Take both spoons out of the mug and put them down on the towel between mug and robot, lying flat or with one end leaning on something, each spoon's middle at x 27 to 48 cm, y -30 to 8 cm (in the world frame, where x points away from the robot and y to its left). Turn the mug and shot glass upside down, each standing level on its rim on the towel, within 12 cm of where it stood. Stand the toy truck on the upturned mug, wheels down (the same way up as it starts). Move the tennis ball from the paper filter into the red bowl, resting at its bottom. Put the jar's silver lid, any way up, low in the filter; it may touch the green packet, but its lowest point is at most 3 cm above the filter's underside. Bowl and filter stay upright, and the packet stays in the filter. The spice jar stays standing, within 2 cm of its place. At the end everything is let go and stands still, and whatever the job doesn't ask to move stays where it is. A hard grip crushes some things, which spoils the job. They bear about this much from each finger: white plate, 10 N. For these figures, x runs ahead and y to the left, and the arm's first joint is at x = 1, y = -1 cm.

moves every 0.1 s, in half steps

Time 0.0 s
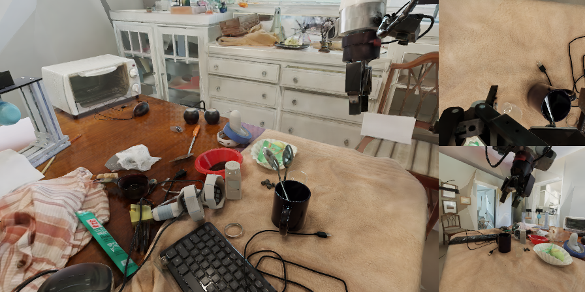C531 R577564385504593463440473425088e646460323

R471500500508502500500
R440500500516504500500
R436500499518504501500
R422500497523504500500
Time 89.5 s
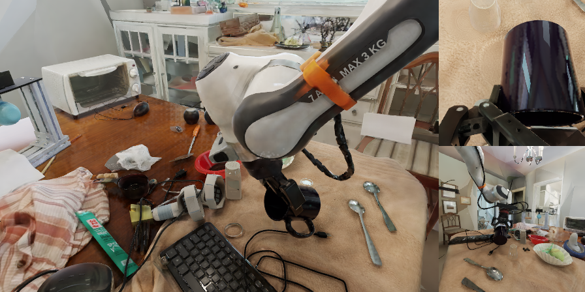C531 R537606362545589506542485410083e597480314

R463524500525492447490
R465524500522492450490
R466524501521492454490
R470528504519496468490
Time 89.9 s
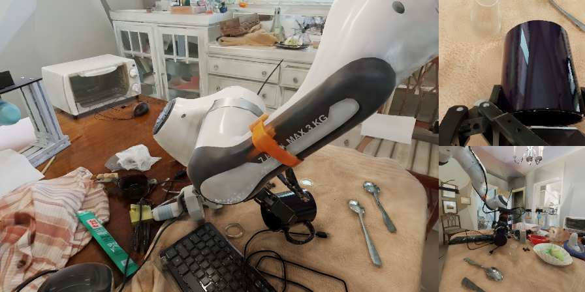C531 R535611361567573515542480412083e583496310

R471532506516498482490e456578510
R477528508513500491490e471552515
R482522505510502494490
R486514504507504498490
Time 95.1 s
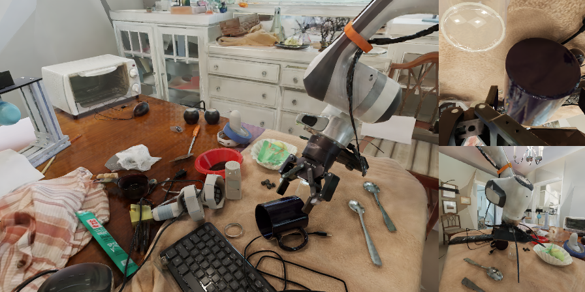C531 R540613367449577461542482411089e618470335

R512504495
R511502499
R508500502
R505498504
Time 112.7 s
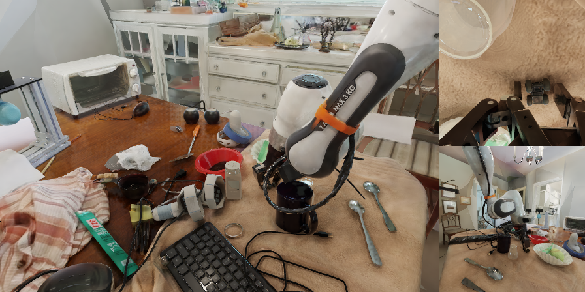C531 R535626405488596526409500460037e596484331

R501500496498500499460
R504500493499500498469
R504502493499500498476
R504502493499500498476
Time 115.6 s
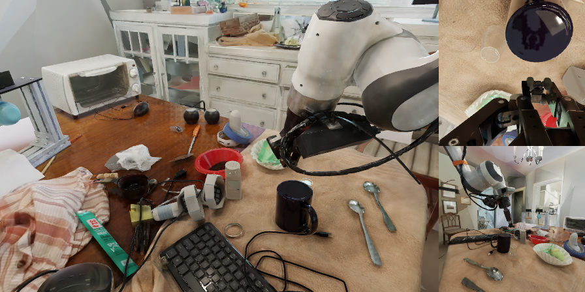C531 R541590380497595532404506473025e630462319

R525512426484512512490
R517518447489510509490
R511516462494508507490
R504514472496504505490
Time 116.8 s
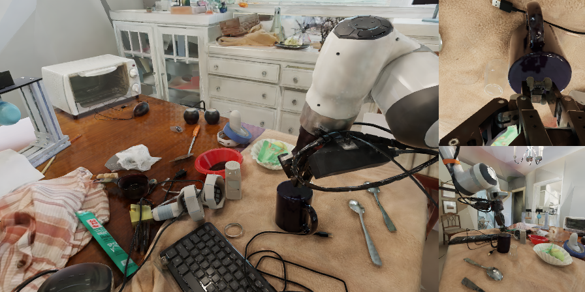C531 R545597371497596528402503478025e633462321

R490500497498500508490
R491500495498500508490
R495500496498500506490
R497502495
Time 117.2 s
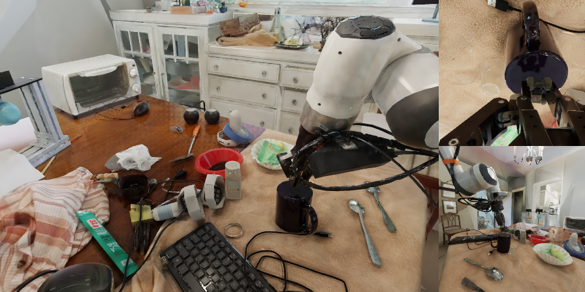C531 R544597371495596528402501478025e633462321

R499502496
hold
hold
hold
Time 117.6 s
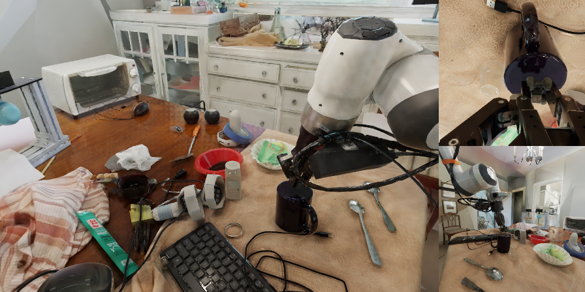C531 R544597371494596527403500478025e633462321

hold
R500508500
R500518500
R500526500
R501532504
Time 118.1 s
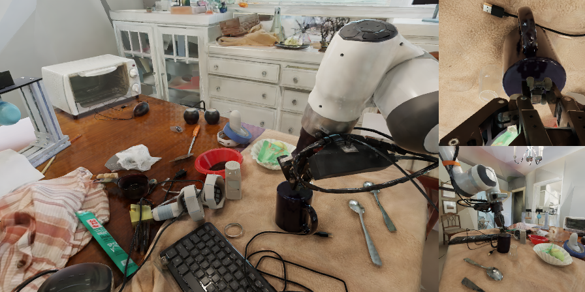C531 R544599370493596525402498480025e631462320

R500526506
R500518508503496497490
R502512509503496497490
R502506509
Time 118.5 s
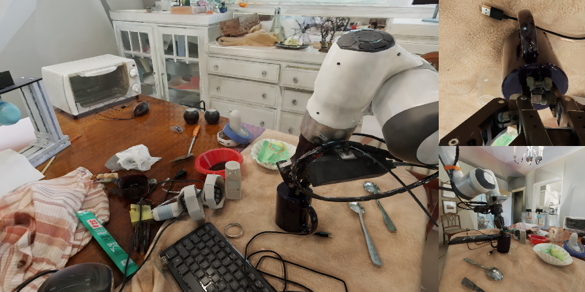C531 R544601370493596526402499480025e628463316

R502504509501496496519
R502504507501496498519
R500502506501496498519
R498502506502498499512
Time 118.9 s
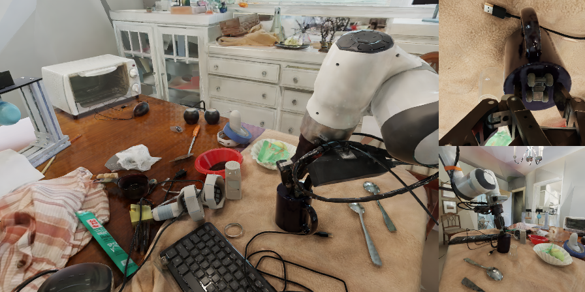C531 R544601370494596526402499479042e627463316

hold
hold
hold
R498498501
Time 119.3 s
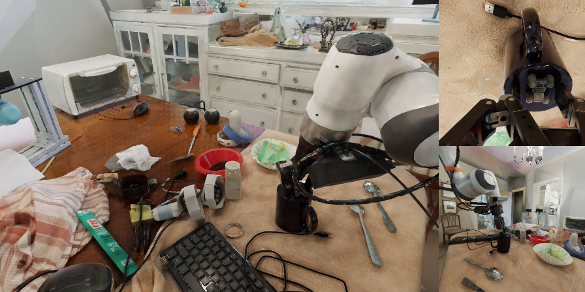C531 R544602370494596527402500478044e626463316

R498496501
R498496501
hold
hold
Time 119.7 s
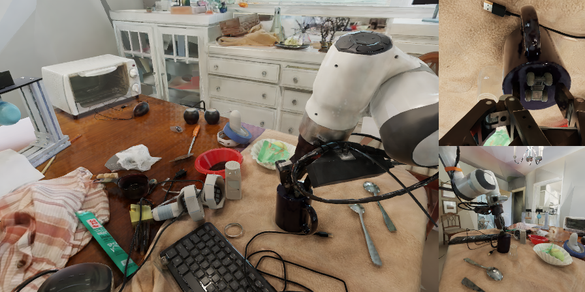C531 R544602371494596527402500478044e627463316

R503468497
R505440495496502499500
R509434519490510497500
R509440542480516498500
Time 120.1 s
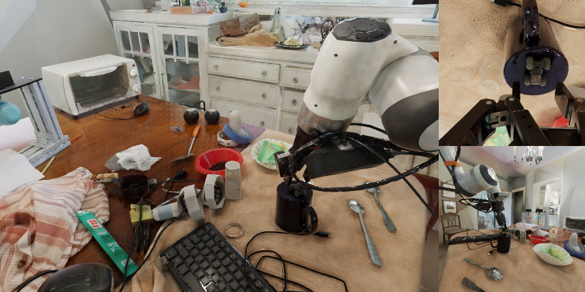C531 R544597372496595529402502479044e631462319

R510458544480514498500
R511474549481512495500
R509484548481512493500
R506492552486510492500
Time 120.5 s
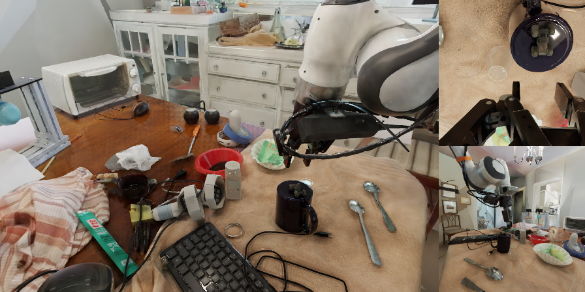C531 R545591381496598518401499488044e633462322

R505494562491510489500
R506500568493510488500
R507504571491510487500
R506508581487512486528
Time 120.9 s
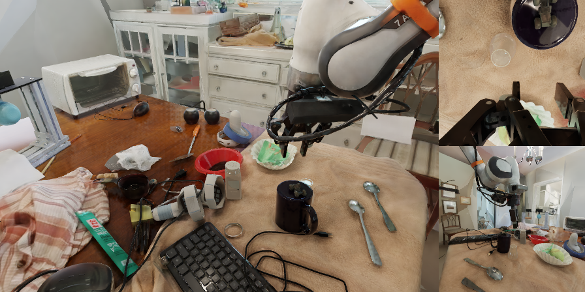C531 R545590391500599512400500495045e622465317

R507510591485516485528
R505512599483516485525
R502510575489512488517
R500514575487512488508
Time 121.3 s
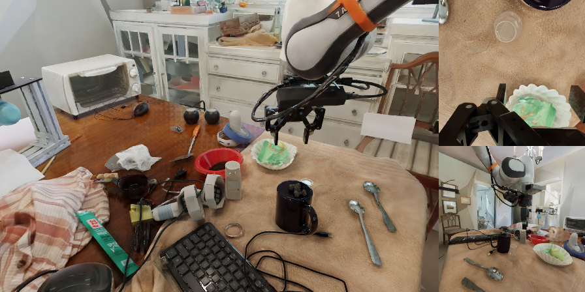C531 R547591404504600504400504503072e610470318

R498518574484514489500
R498518587482516489500
R500516573486512490500
R499520577486512490500
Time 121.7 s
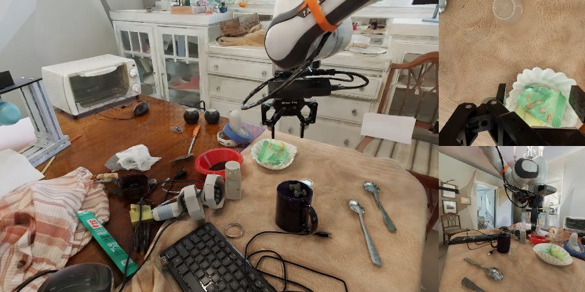C531 R547593413507600498401508510072e602477323

R497522578484512489500
R496524588482514491500
R496520572486512492500
R498526574486512492500
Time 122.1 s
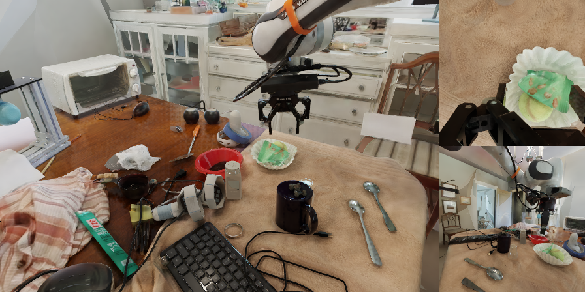C531 R548596425510599489402512517072e595486334

R496528567486512492500
R494528565486510492500
R495526561488510492500
R496522551490510493500
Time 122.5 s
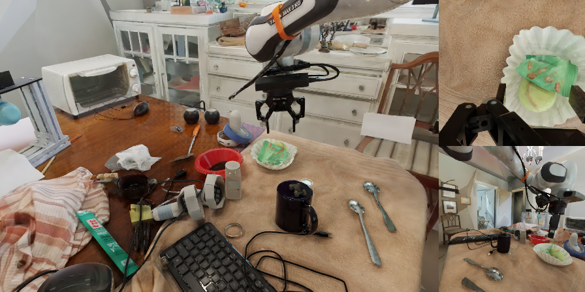C531 R548599433512598483403515520072e592494342

R496518543491508493500
R495514534493508494500
R494510527493508494500
R495508524495510495500
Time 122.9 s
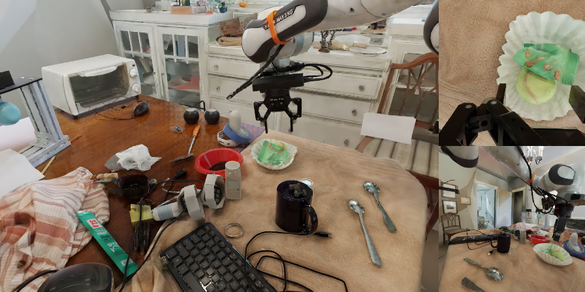C531 R548602438513597480404517521072e591501348

R496508522495510495500
R498508520495510496500
R498508520495510496500
R500504516495510496500
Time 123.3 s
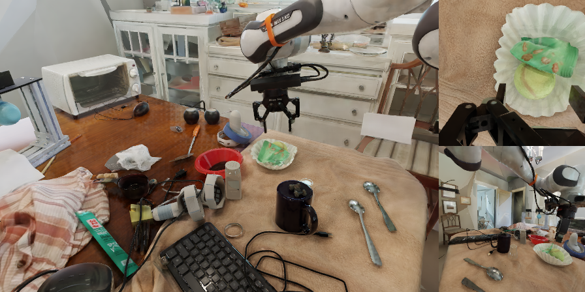C531 R547603441513597478404518523072e591505352

R499502510497508495500
R498500506497508495500
R498498501499506496500
R498498499499506498500
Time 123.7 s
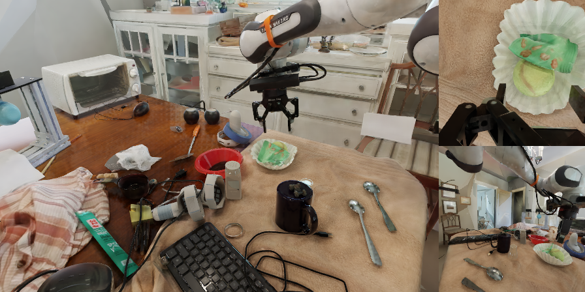C531 R547604442513596477405519523072e591507354

R500498500499506498500
R502498501499506498500
hold
hold
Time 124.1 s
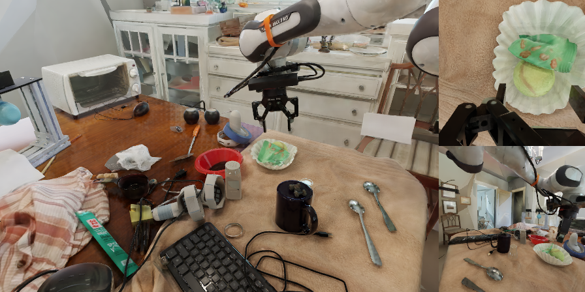C531 R547603442514596476405520526072e591507355

hold
hold
hold
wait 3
R505502497509500507500
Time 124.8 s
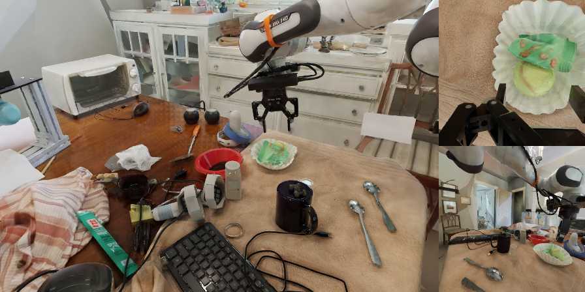C531 R547603442514596476405520526072e591508355

R507504496516500511500
R511506491528500520500
R517504476534500528500
R525506463535498531500
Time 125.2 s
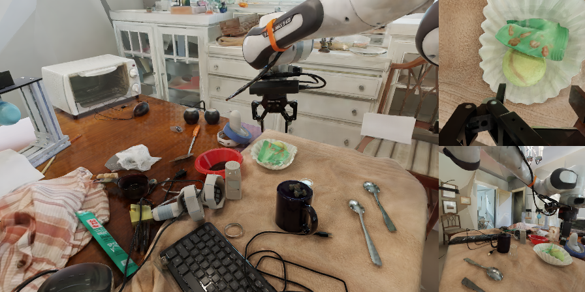C531 R545606446506599490405509529072e590503349

R532510453534498533500
R534534453524496525500
R533556457514496518500
R528564468507496510500
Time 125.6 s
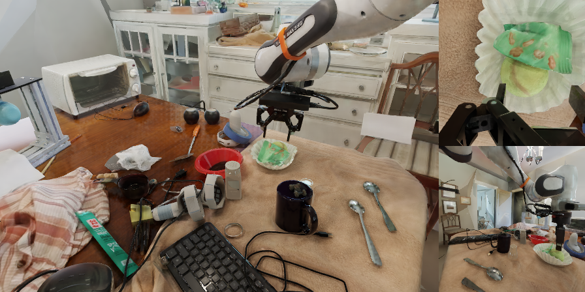C531 R547612442496600502405495530072e590495341

R520564481504496507500
R513550489505496505500
R511540497505496504500
R512524501505496504500
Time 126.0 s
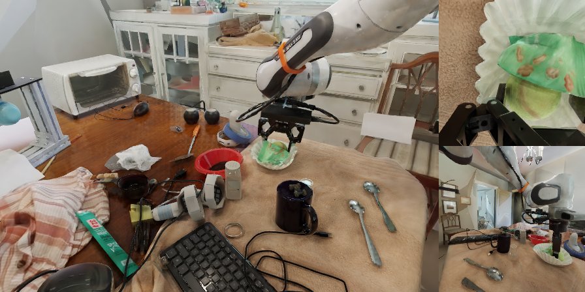C531 R547619440495600502405494530072e590497341

R512514503505496504500
R512506503503494503500
R512502503503494503500
R512500503503494503500
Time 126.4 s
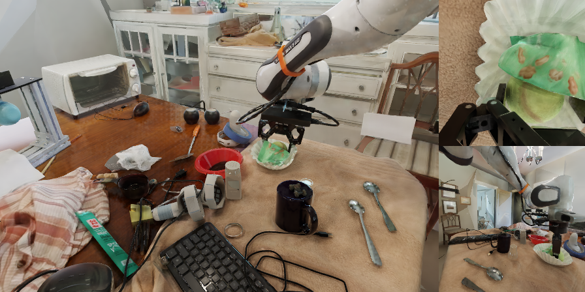C531 R548620440495600502405494530072e589498342

R510500503503496503500
R510502501503496503460
R509500496503498503460
R505500495501498502460
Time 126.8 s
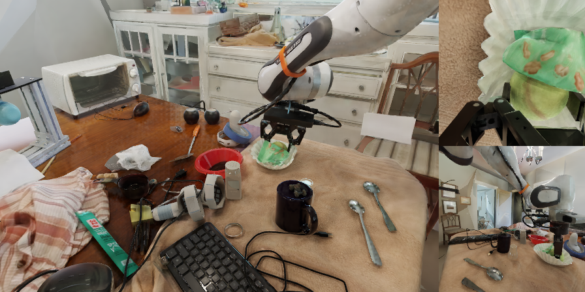C531 R549621442493600504404493528062e589498342

R502496492499500502460
R502496492500500500460
R502496492498500499460
R502496494
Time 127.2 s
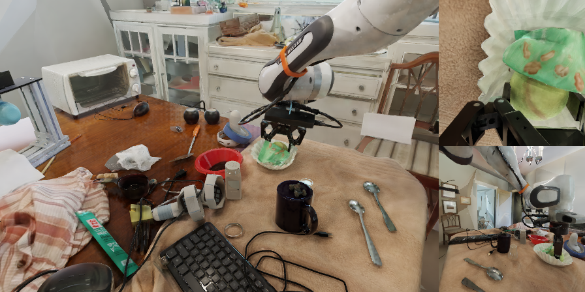C531 R549621441493600504404492528062e590497342

R500496494
R499498496
R499498496
R503476503
R508456508
R512430516
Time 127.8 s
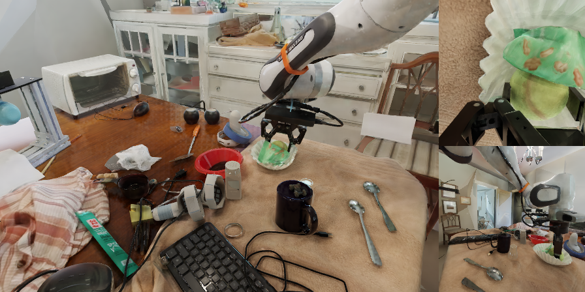C531 R549619441492600504404492527062e591495341

R519410522
R520400524
R520398526
R516412523
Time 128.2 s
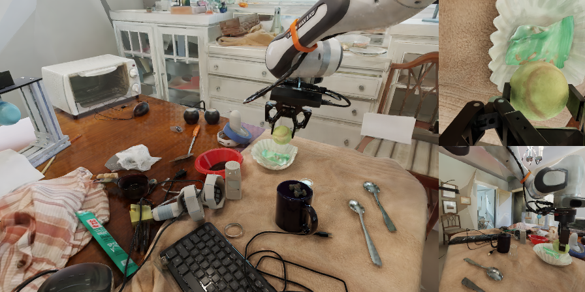C531 R552606444491600503404491526062e595490341

R512424522
R506450516
R503470513502504494490
R499486510502504494490
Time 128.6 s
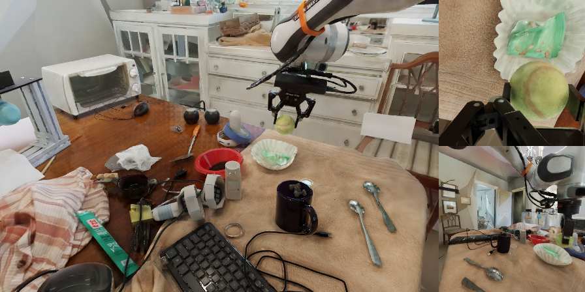C531 R553599446490599503404490526062e598487340

R499492510502504494490
R499492510502504494490
R501492511502504494490
R499494510502504494490
R497496510502504494490
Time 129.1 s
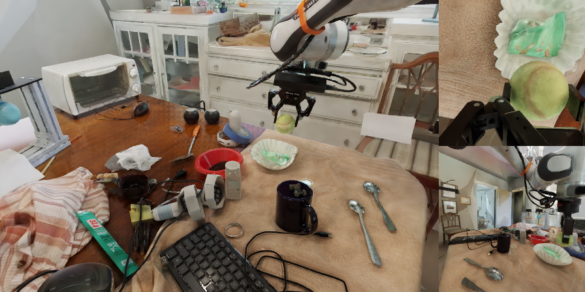C531 R553598446491600503404491527062e597487340

R497500510
R499504510
R500506508
R500506506
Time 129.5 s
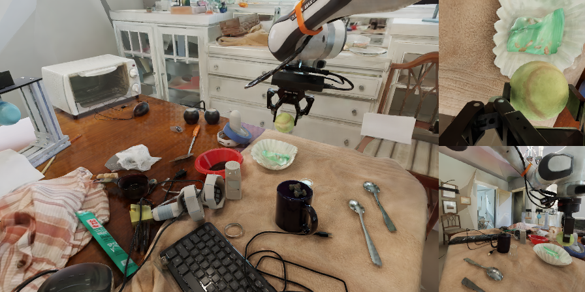C531 R553597447493600504404493528062e597488340

R501504502
hold
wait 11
R471500484499496502490
R444502470498492499490
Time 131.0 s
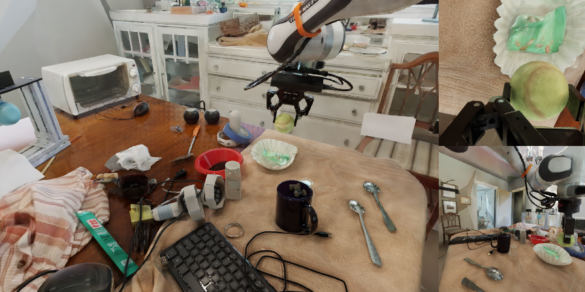C531 R553598447494600504404493528062e596488340

R446502470498492499490
R433502466499492498490
R428502467499492496490
R420504465499490496490
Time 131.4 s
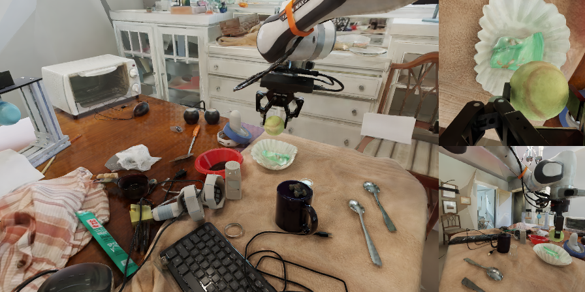C531 R542597440493600501403493523062e594489338

R414504465500488494490
R414504465502488492490
R414504467503488490490
R414508467503488490490
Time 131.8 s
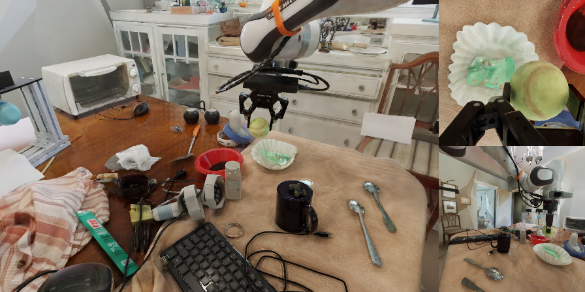C531 R529595433493600500402493517062e592490335

R411510469503488490490
R413512469503490490490
R416522472503490488490
R424532476503490490490
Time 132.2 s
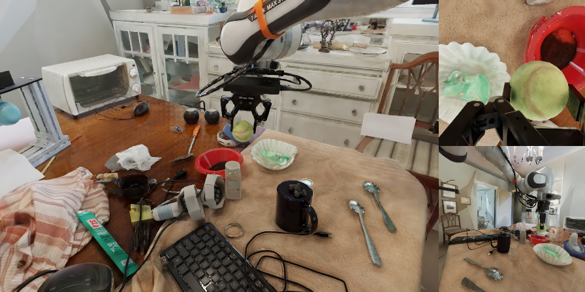C531 R516594426495600499401495511062e588494334

R434536483503492490490
R445538489503494490490
R457534496502494492490
R465532498504496493490
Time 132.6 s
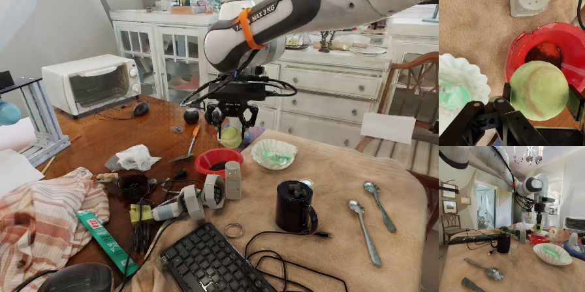C531 R508597422497600499400498507062e585499334

R472530503504496495490
R476528504
R481528503
R481528503
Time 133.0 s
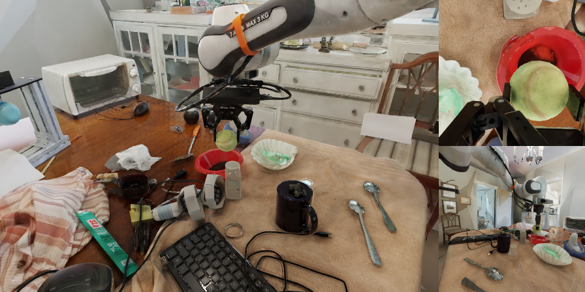C531 R505598421498600500400498505062e584501334

R481528501501498496490
R481528501
R484524504
R490522507
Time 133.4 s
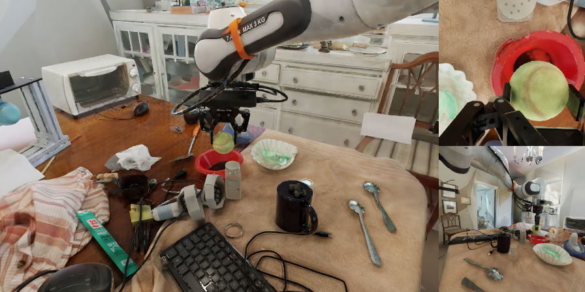C531 R503600420499600500400499504062e583503334

R493520509
R495520509
R496518507
R498518508
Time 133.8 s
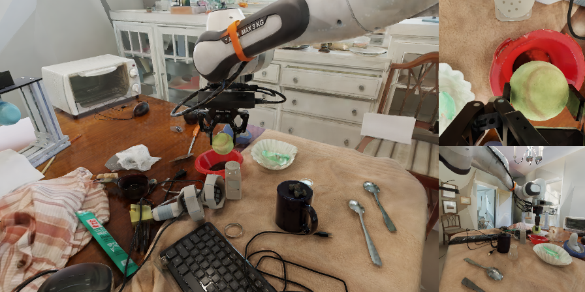C531 R503601420499600500400499504062e583504335

R498512506
R499506504
hold
hold
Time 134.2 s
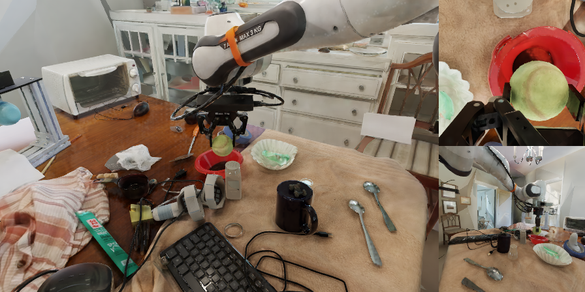C531 R502603421500600500400500505062e582506336

R501496498
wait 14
R495520503
R488542507
R485564508
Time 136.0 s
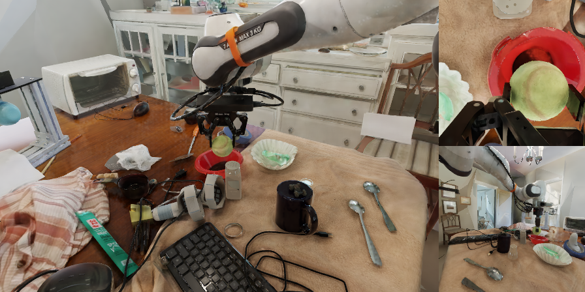C531 R502604421500600499400500505062e582506336

R483584510
R478584512
R475578516
R472564517
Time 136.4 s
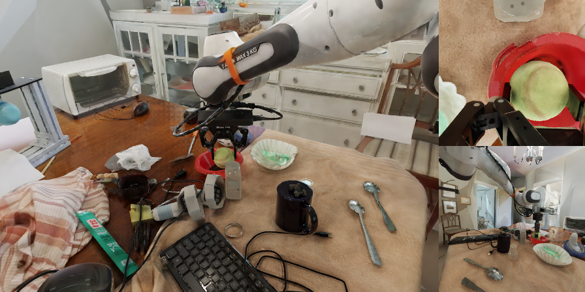C531 R504614420503600499400503504062e580510338

R470550517503500505490
R471534515502500507490
R471524515502500507490
R473518513502502507490
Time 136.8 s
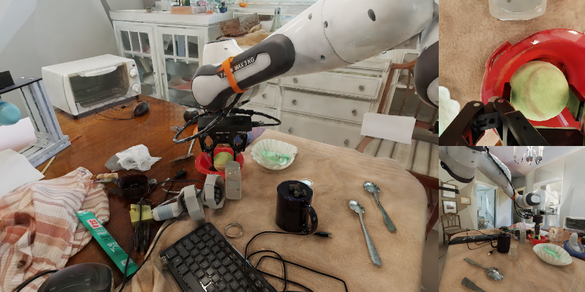C531 R503617421503600499400503504062e580513338

R473516513502500507490
R474516511502502507514
R474516511502500507511
R478516511503500505511
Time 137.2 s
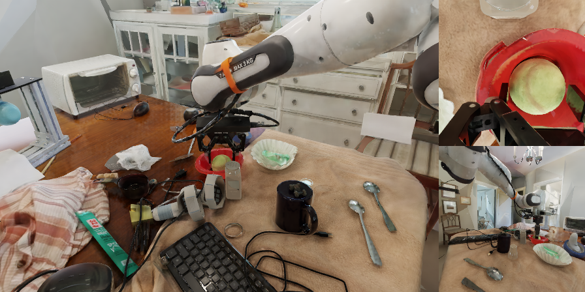C531 R501618422501600499400501504070e579514339

R485514508501500502505
R492508506
R495502503
hold
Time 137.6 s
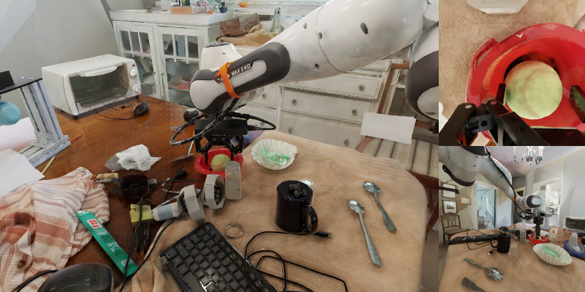C531 R500620423500600500400500504073e579517340

R501496498
R503496497
R504498495
R505498495
R505466495
R505434495
R508394477498508501500
